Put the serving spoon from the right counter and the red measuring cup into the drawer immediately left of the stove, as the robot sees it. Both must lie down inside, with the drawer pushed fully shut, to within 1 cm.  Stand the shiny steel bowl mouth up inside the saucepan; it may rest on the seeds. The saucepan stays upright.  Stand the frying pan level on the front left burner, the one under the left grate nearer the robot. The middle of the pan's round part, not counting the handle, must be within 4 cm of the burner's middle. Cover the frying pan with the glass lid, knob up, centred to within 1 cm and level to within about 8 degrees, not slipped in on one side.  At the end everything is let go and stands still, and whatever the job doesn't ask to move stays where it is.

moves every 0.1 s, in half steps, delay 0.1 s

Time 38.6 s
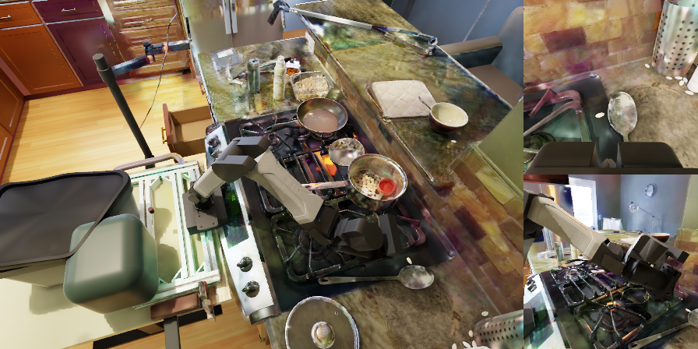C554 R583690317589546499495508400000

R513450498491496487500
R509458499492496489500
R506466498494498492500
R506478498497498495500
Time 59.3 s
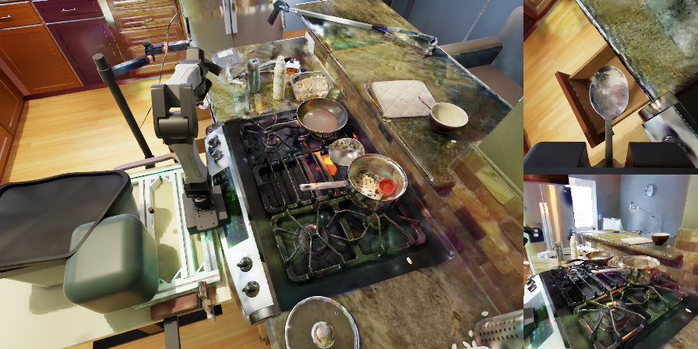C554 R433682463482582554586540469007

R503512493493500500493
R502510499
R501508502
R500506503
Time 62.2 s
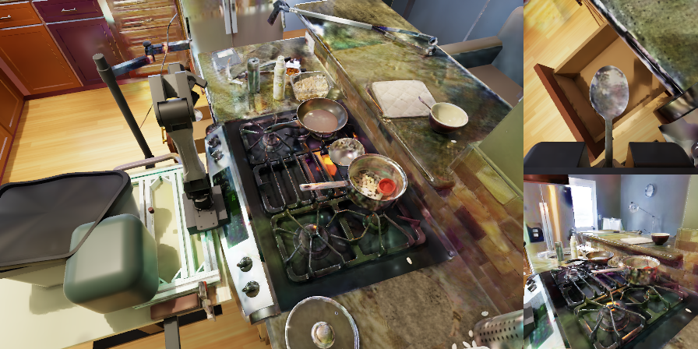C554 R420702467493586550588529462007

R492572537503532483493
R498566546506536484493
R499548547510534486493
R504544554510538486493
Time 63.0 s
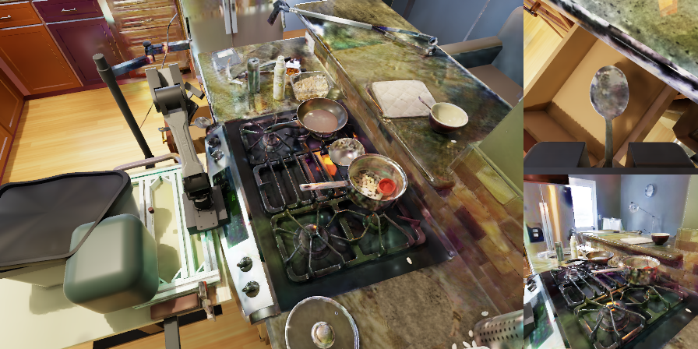C554 R417723480518587546576517438007

R542544524492548481493
R549536521492548481493
R553530519492550481493
R563524517493550480493
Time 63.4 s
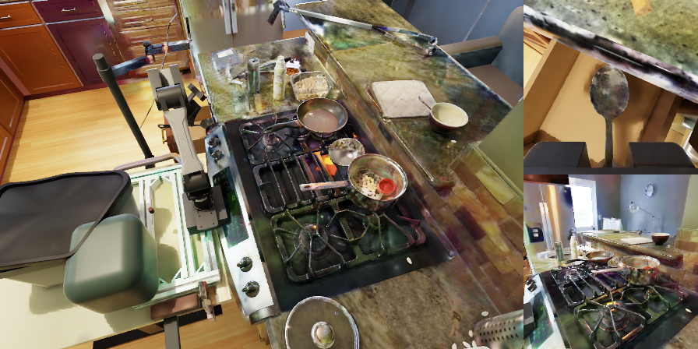C554 R419730488531587539563511423007

R568518513492550479493
R571516506494548475493
R571514504496546471493
R569516498499540464493
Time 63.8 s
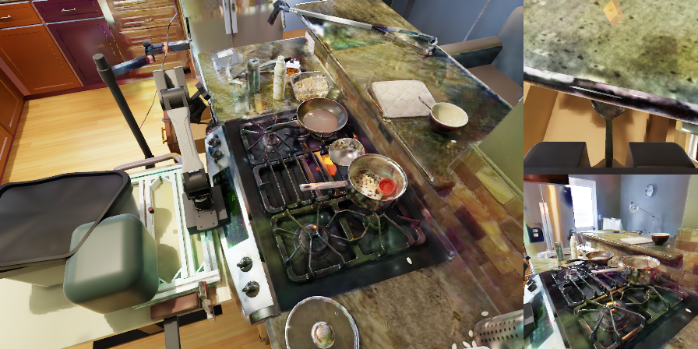C554 R426732494544585530545508411007

R568518496500534458493
R564520497504528453493
R559520497506522449493
R557520497506518447493
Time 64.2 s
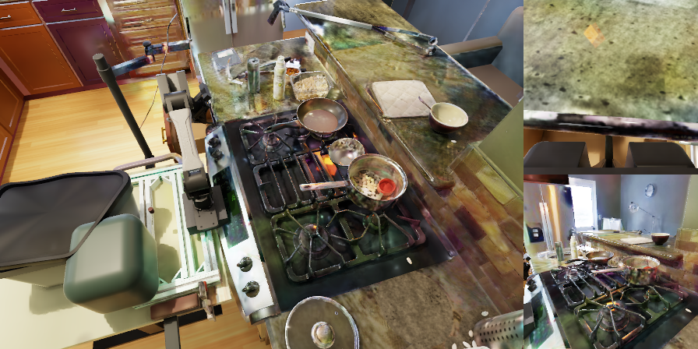C554 R434736497560577523532503405007

R550520499508512445493
R542522500510508444493
R538524498510506444493
R534530500512504448493
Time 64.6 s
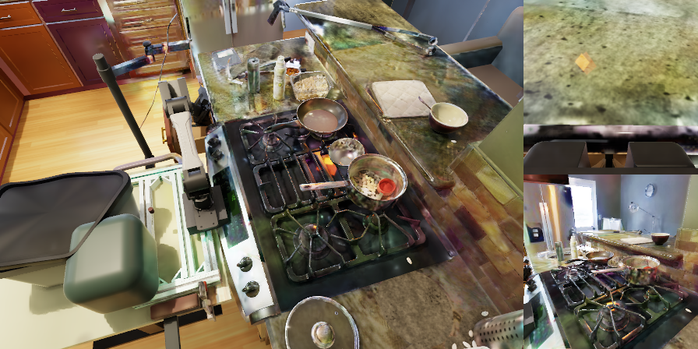C554 R439741498576562521527501404007

R533532499511502450493
R532534497510500456493
R526532499509498461493
R519516499508498470493
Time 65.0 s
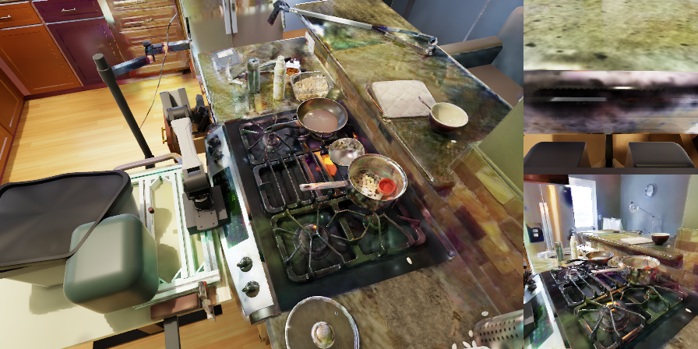C554 R443750499586547522525500403007

R513510501507498475493
R508506501506498481493
R507502500506498484493
R507506495502498486493
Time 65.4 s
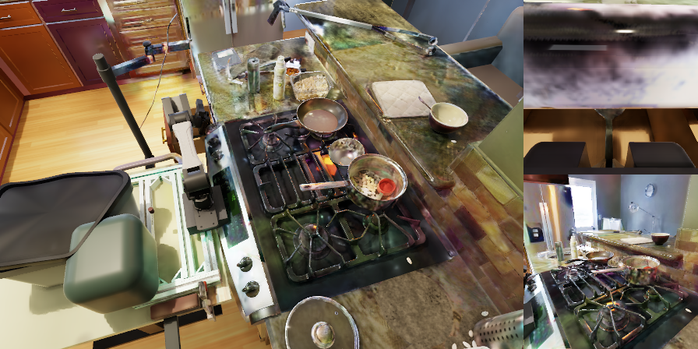C554 R444754500588541523525501403007

R507510493501496487493
R505514494501496487493
R507510493501496487493
R506512491498498487493
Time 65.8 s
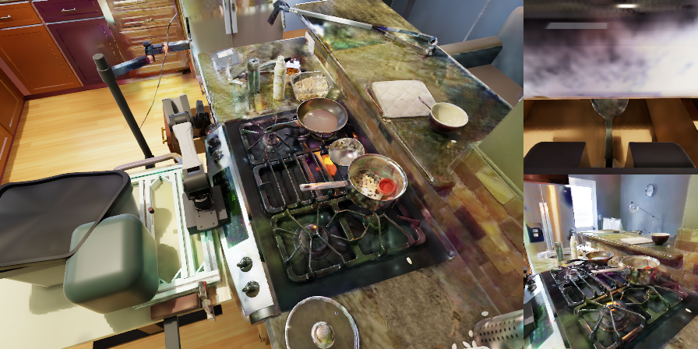C554 R444755500588540524525502403007

R507516490497498490493
R507516490497498490493
R506510488497498490493
R506508488497498490493
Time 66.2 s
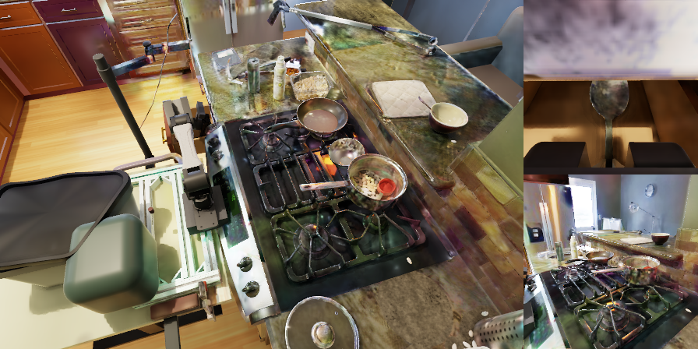C554 R444757500588540524525502403007

R507508490497498490493
R506504491497498490493
R505500494500498490493
R505498494500498490493
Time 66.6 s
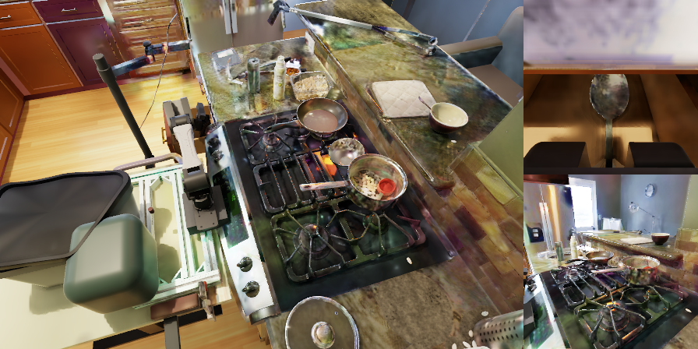C554 R445758500589540523525501403007

R506500491500498490536
R506500491499498491536
R505502489499498491532
R501504492498498497510
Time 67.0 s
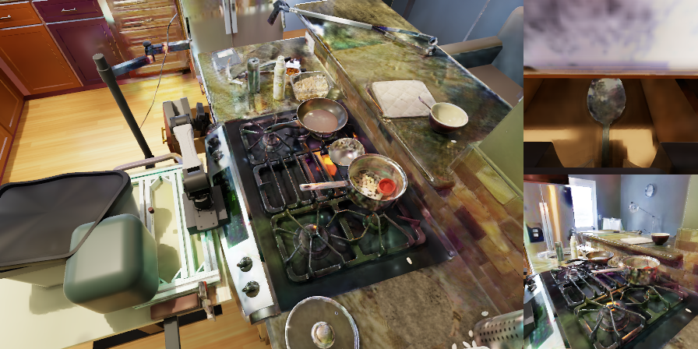C554 R445757500590537524526501403039

R498506494
R498504497
R496498505
R496498505
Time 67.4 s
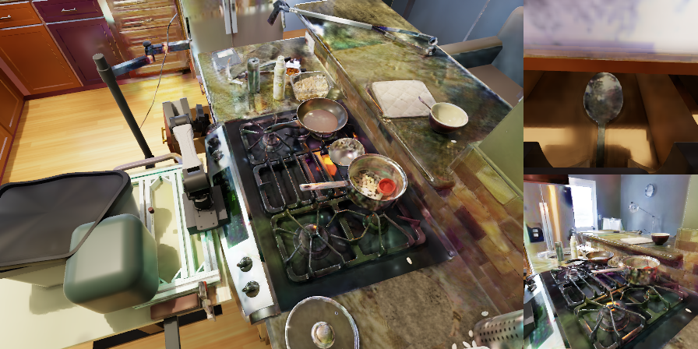C554 R446758498590535524526499404043

R498498504
R497498502
hold
hold
